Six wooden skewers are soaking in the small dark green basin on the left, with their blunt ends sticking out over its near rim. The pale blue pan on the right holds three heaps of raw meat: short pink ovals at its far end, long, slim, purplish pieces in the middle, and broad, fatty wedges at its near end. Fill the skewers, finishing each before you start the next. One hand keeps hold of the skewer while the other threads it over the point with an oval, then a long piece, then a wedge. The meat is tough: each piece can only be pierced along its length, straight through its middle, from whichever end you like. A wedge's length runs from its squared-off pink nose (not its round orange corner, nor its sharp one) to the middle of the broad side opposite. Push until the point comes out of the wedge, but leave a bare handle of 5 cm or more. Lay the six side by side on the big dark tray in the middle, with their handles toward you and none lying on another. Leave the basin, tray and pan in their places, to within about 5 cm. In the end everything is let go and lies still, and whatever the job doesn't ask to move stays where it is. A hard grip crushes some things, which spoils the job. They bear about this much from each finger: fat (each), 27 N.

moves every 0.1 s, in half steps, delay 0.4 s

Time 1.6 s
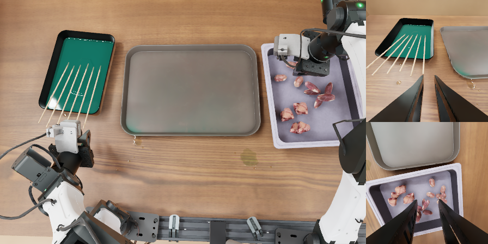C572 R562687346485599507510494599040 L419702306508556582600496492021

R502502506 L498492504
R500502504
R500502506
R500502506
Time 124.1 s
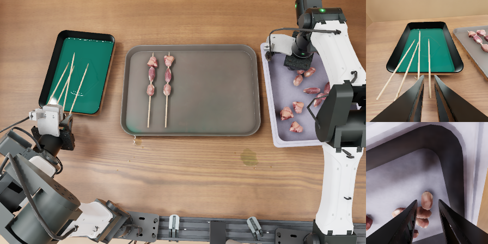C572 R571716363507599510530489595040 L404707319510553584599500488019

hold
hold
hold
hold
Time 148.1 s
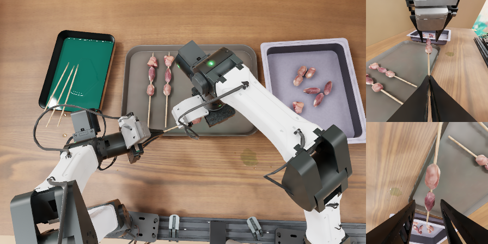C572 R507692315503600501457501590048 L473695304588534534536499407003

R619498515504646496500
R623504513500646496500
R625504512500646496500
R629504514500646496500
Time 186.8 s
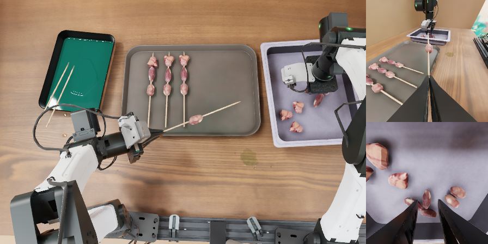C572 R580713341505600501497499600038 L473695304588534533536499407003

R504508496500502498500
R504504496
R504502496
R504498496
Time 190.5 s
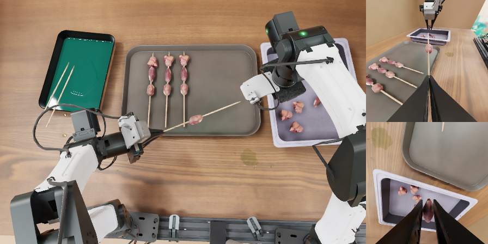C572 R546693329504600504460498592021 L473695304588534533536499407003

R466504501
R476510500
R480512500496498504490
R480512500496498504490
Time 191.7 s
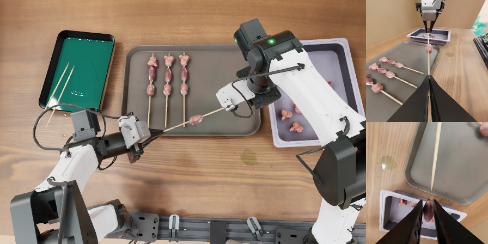C572 R533693326502600502458499591021 L473695304588534533536499407003

hold
hold
hold
R498500498
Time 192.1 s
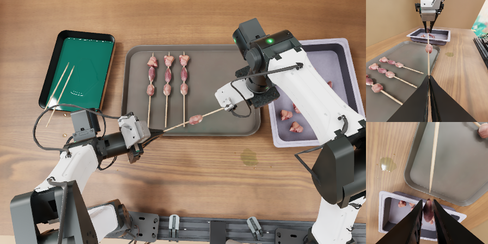C572 R532693326501600502458499591021 L473695304588534533536499407003

R496500498
R492500495
R490500495
R488500495
R486500495
R483500493
R479502490500504500490
R465500485498508502490
R453498482498514506490
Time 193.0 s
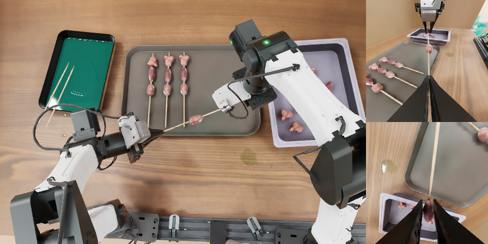C572 R531693325501600502457499590021 L473695304588534533536499407003

R434500475498512506490
R416500470500508504490
R406502465500504506490
R395502458497500510490
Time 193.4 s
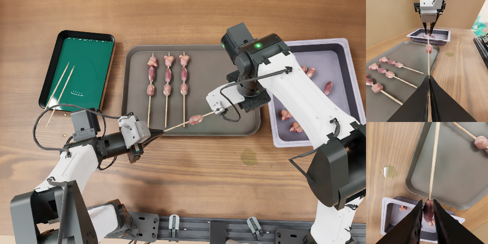C572 R526693323501600501458499591021 L473695304588534533536499407003

R401500456493496516490
R407498459493494517490
R422496464491494519490 L504498500
R436494467491496519490 L504498500
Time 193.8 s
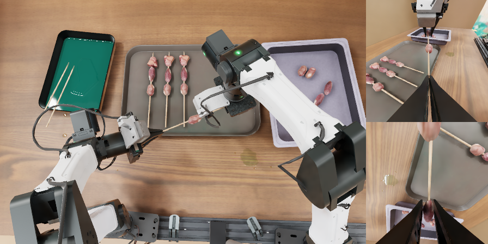C572 R519694322506600504463499593021 L472695304588534534536499407003

R446496472491496517490 L502498498
R452496472491496517490 L502498498
R456498475493494516490
R458498477493496516490
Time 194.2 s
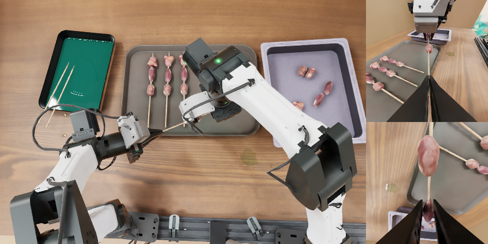C572 R512694319507600505462498592021 L472695304587534534537499407003

R462498477493496516490
R465496479493496514490
R467498479493496514490
R469496482493496514490
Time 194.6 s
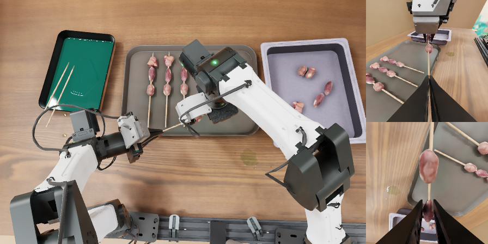C572 R510694318506600504462498592021 L472695304588534534537499407003

R473496484493496512490
R475496486495496510490
R479496488495496510490
R483498491497498508490
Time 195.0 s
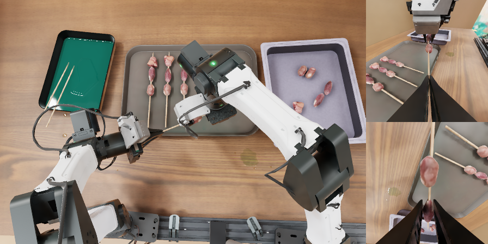C572 R508694317504600503462499592021 L473695304588534534536499407003

R486498493498498506490
R488498495
R492498497
R494498498
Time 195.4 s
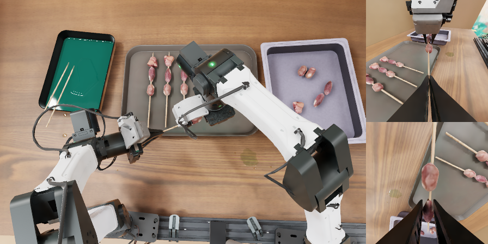C572 R507694316502600501461499592021 L473695304588534534536499407003

R496498500
hold
hold
hold
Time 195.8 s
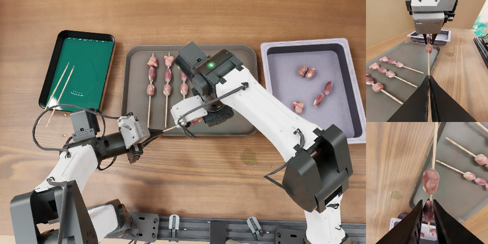C572 R506694315501600500461500592021 L473695304588534534536499407003

hold
hold
hold
hold
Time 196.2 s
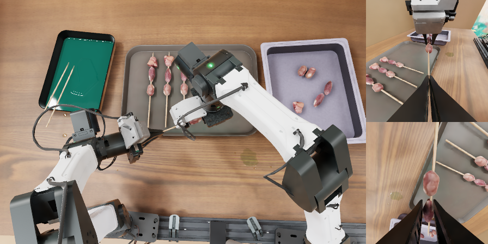C572 R505694315500600500461500592021 L473695304588534534536499407003

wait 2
R504500502500500500522
R504500502500500500522
R512500505502500496514
R535504521507504488500
R540504525507506486500
R537504521507506486500
R533502521507504488507
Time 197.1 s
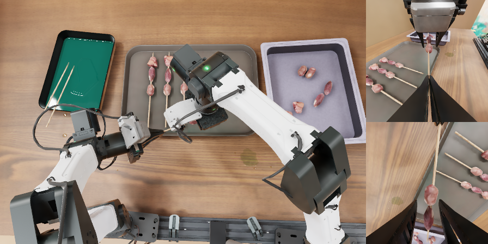C572 R500693312494600497458500591041 L473695304588534533535499407003

R525500514507502490507
R523484510505504492500
R524468506502506494500
R551458514502536496500
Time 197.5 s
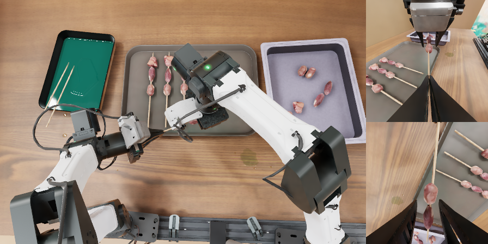C572 R502693313495600498459500591043 L473695304588534533535499407003

R574454524502566498500
R604470526502604498500
R618484525504628496500
R627502518500642494500
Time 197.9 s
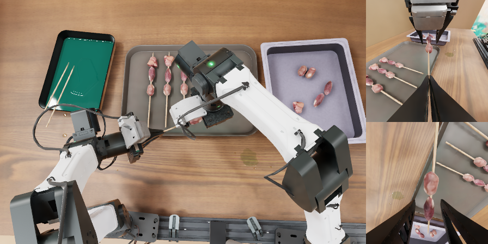C572 R506692315499600499462501592048 L473695304588534533535499407003

R629516518498646494500
R635520518498648496500
R639518521498648496500
R643514521498646496500
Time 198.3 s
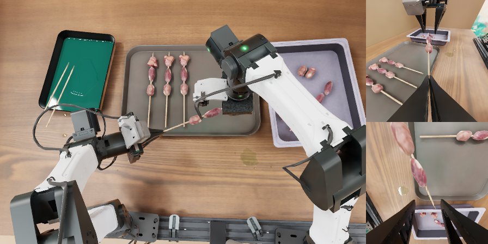C572 R522689320501600499510501600048 L473695304588534533535499407003

R643516521498644498500
R633526518496630498500
R619538513492616499500
R572554505492574499500
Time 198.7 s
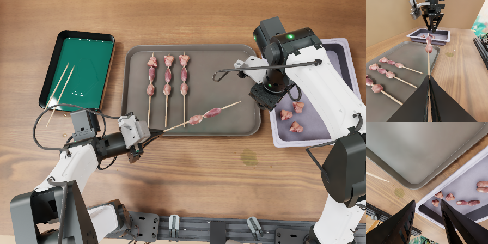C572 R545693325502600495575501566048 L473695304588534533535499407003

R530564504492540499500
R502548496494516502500
R493538487492506501500
R493528487492504501500
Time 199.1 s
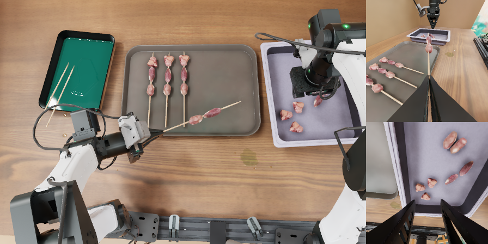C572 R569695329501600495600499506048 L473695304588534533536499407003

R493524489492504501500
R493524489492504501500
R493524489492504501500
R495520490494502502500
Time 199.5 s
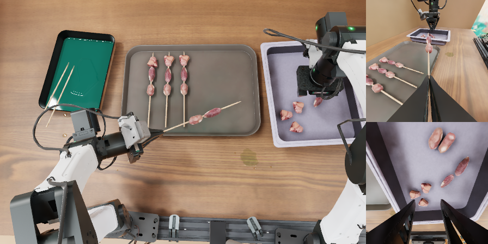C572 R572700331501600496600499496048 L473695304588534533536499407003

R494512494
R494504498
R496502500
R496502500
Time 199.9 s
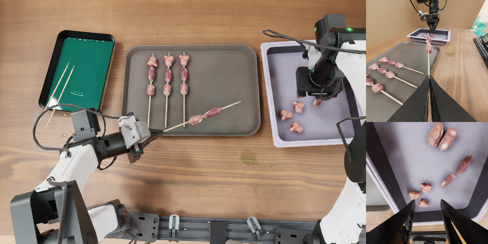C572 R572702330501600493600499495048 L473695304588534533536499407003

R496502500
R496500500
hold
hold
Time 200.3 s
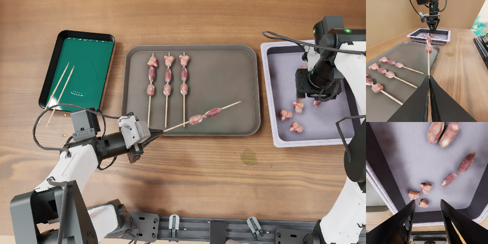C572 R572703329500600493600499494048 L473695304588534533536499407003

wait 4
R500500500
R498502498
R498510498
R498518496
R498530496
R498540494
R498546494
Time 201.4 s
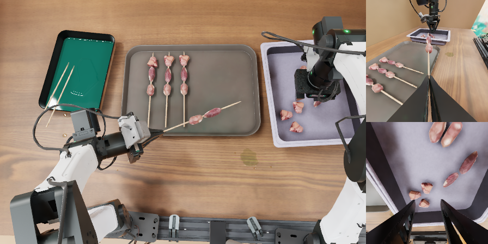C572 R571703329500600492600500494048 L473695304588534533536499407003

R498550494
R498542494
R500534496
R500524498
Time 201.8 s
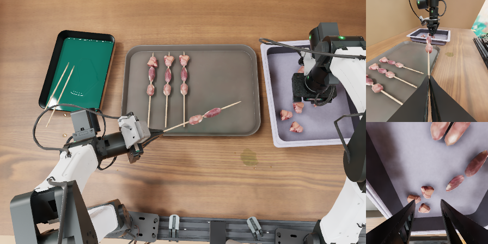C572 R571708329500600494600500494048 L473695304588534533536499407003

R500518500
R500512498
R500508500
hold
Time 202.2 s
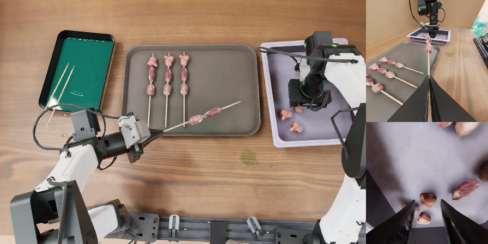C572 R571716328500600493600500495048 L473695304588534533536499407003

hold
hold
hold
R500500500500500500495
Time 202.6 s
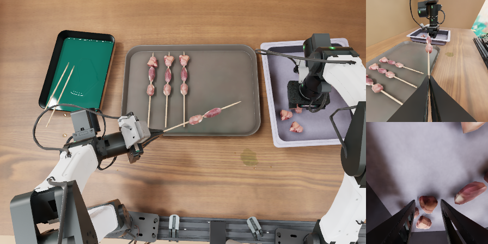C572 R571717328500600493600500495048 L473695304588534533536499407003

R500500500500500500495
R500500500500500500493
R500500500500500500493
R500500500500500500493
R500500500500500500493
R500500500500500500493
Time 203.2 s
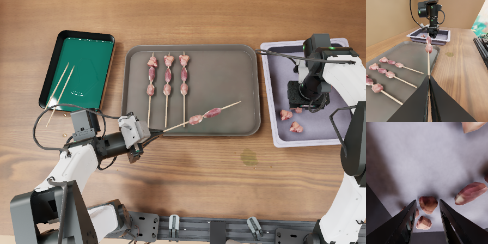C572 R570718328500600493600500495043 L473695304588534533536499407003

R500500500500500500493
R500500500500500500493
R500500500500500500495
R500500500500500500495
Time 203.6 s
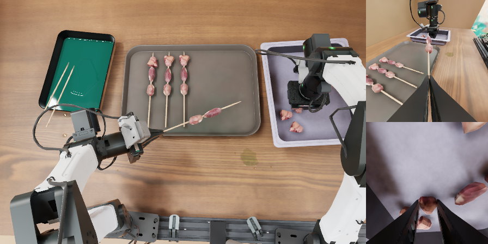C572 R570718328500600493600500495032 L473695304588534533536499407003

R502496506502500498507
R501490512
R501474516506498498500
R502456520506494498500
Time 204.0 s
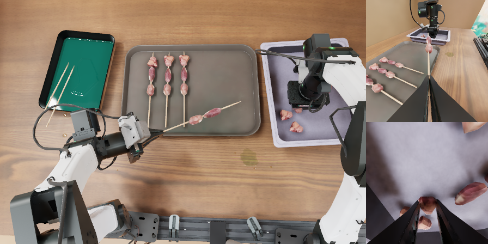C572 R570718328500600493600500495031 L473695304588534533536499407003

R500428522508468499500
R498404526510442497500
R490390521512404497500
R483380519514374497500
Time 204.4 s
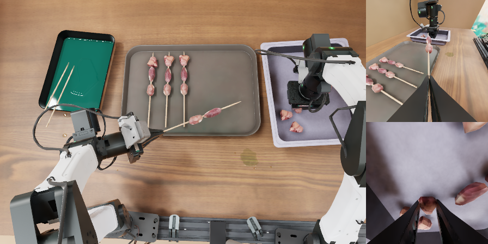C572 R570717328500600492600500495031 L473695304588534533536499407003

R469386516516358499500
R459398515516352499500
R447420510514350499500
R439436507514348499500
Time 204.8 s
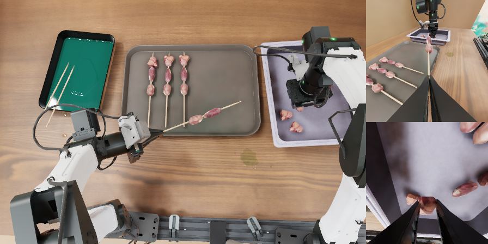C572 R568710327501599488597502523031 L473695304588534533536499407003

R433440507514350501500
R427438507514352501500
R421440506514368501500
R417440508514384501500
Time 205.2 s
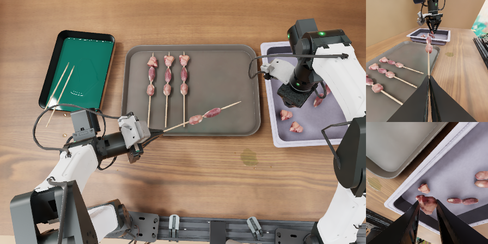C572 R559701326504600491558505581031 L473695304588534533536499407003

R425442512516424501500
R435450513514456501500
R453460512512480499500
R463468513510490499500
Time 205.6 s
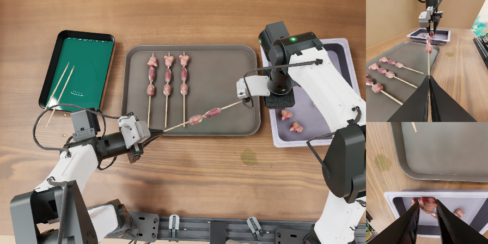C572 R545699325505600495492505600031 L473695304588534533536499407003

R481478513506496498500
R493484512504498496500
R503484510
R503482512506500498500
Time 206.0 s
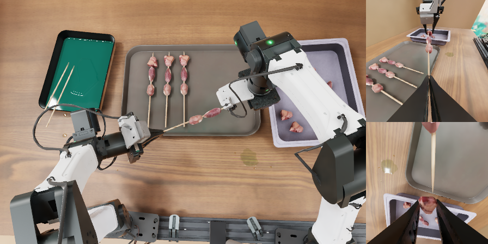C572 R534694325504600500467501594031 L473695304588534533536499407003

R503482512506500498500
R503480512506500498500
R503484510
R504490506
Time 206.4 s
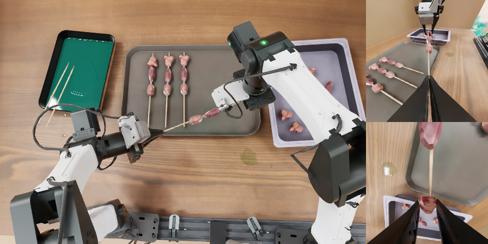C572 R531694325504600500465501594031 L473695304588534533536499407003

R504494502
R502496500
R502496500
R500496500
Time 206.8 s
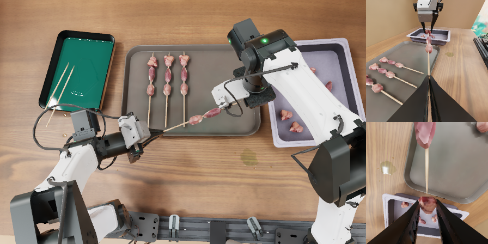C572 R532693326504600502465499594031 L473695304588534533536499407003

R500496500
R500496500
R500496500
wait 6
R498496500
R496496498
R494496496
R490496495
R486496493
R483498493502502500500
R475498490500504502500
R469498488500506504500
R455496481497508508500
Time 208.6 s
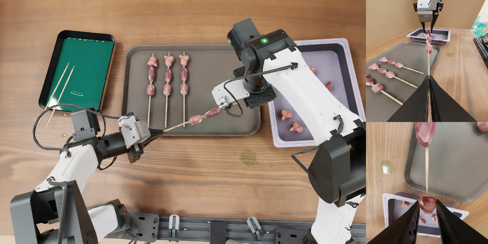C572 R531692326505600502464500593031 L473695304588534533536499407003

R444498476497510512500
R444498478497508510500
R449500480497506508500
R461500487500504506500
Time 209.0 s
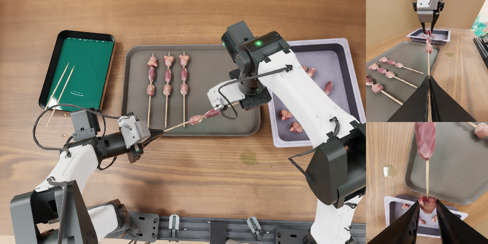C572 R528692325505600502465499594031 L473695304588534533536499407003

R471504490498504506500
R477504492498502506500
R479504492498502506500
R478504494
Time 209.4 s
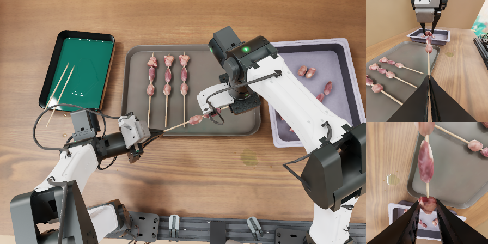C572 R522692322503600503467499594031 L473695304588534533535499407003

R481504493
R480504494
R482504495
R482504495
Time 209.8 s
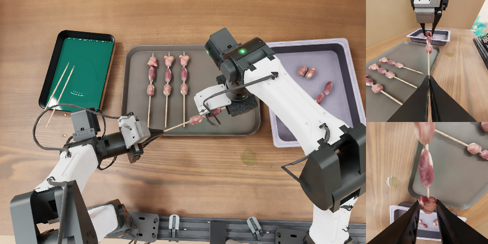C572 R520692321503600503467499595031 L473695304588534533535499407003

R482504495
R484504495
R488504497
R492504499
R496504500
R498504500
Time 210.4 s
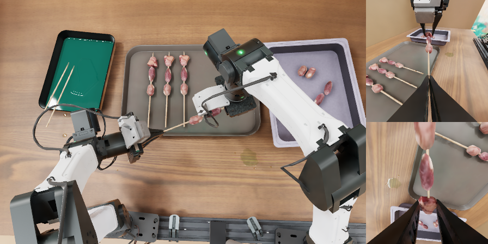C572 R519692320502600502468499595031 L473695304588534533535499407003

R498504500
R500504502
R500504502
R502504500
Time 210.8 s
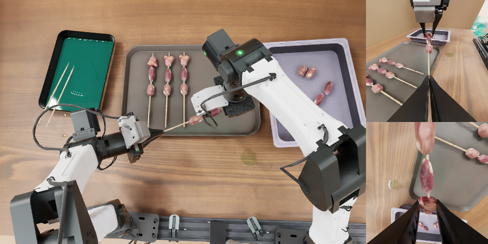C572 R518692320501600502468499595031 L473695304588533533535499406003

R502504500
R502504500
R502504500
R502504500
